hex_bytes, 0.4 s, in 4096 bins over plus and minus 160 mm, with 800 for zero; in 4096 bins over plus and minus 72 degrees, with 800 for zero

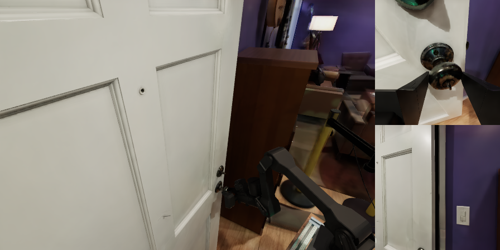R 181 796 640, -65 40 65, 75 24 61, 48. Camera 612, -2 52 86, 100 3 0

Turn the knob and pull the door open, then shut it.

86D7CA91881E7F77F4757
